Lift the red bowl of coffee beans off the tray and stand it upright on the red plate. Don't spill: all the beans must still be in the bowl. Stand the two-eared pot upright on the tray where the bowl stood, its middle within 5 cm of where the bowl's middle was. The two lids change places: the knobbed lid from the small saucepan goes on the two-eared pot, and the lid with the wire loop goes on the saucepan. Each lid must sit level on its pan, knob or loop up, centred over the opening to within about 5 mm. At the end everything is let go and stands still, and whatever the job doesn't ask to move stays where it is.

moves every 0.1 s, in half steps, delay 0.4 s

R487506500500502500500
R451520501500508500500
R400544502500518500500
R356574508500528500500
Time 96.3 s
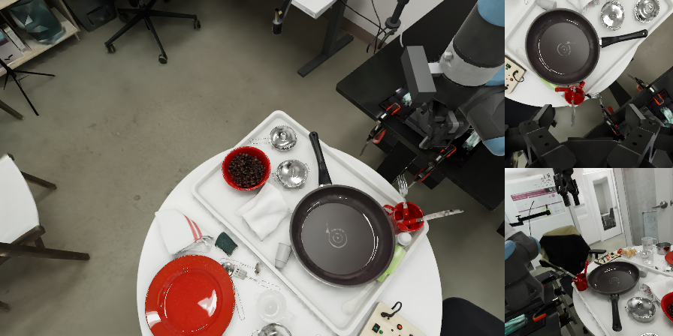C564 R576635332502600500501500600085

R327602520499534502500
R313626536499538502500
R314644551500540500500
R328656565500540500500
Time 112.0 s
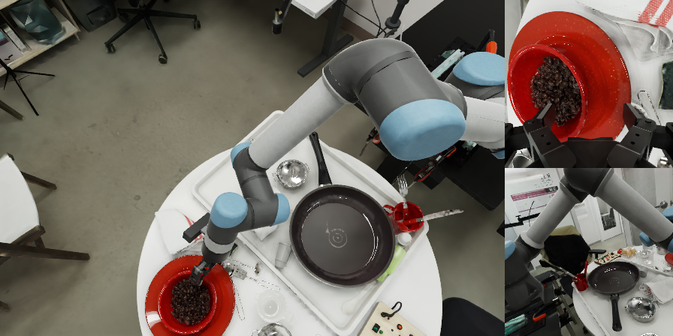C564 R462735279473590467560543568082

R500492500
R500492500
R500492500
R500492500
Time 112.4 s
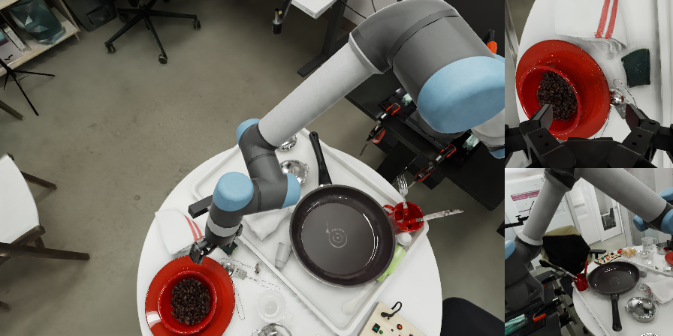C564 R466720288474593475576535555085

R500494500
R501498498
hold
hold
hold
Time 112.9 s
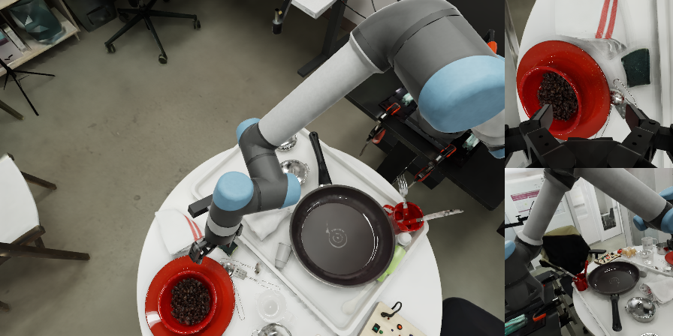C564 R466720288474593475576535555085

hold
R499504523503502499500
R502518583504514495500
R509538668508528490500
R530554744510544484500
R559560794511554480500
R548538697506538487500
R574536700507540485500
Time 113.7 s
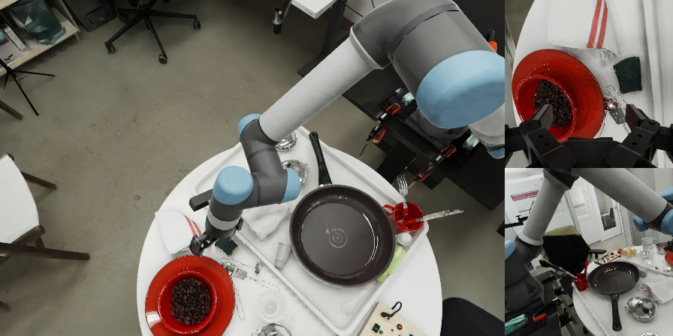C564 R466722297475594478579533552085

R611540717506546481500
R599534689506542483500
R610526662505540485500
R631524651505542485500
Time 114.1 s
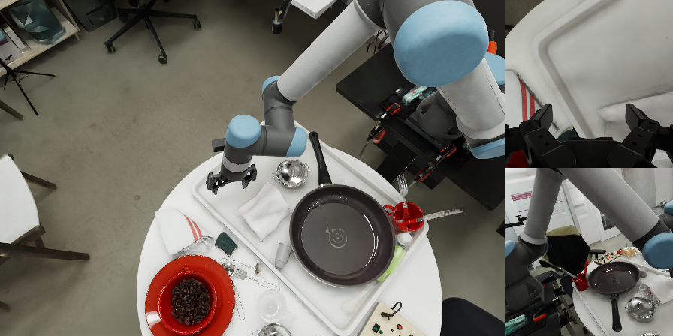C564 R475731340481598490593522529085

R673528676505550479500
R639516621503540484500
R590508570501524490500
R539502530501512496500
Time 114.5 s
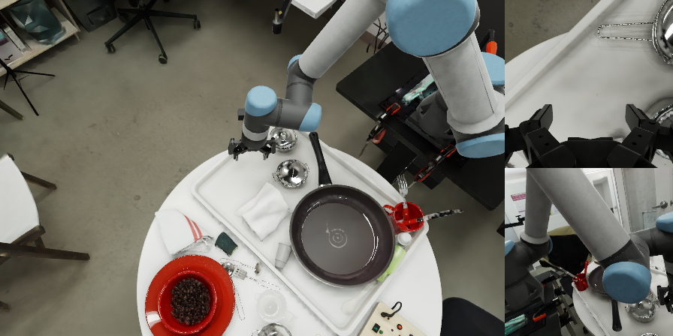C564 R495737373490599497599510504085

R508500509
hold
hold
hold
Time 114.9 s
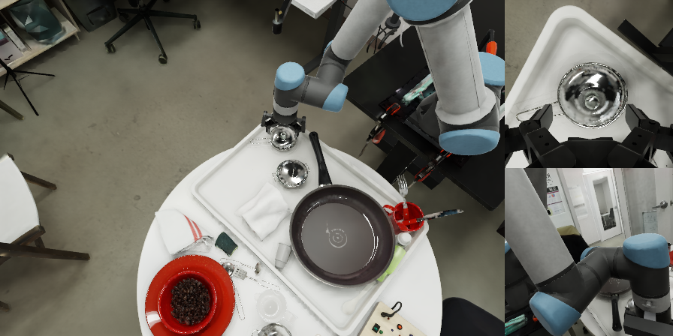C564 R519740394500600500598500481085

hold
R501498503499500502460
R503498503500500500460
R504500501500500500460
R500500500500500500460
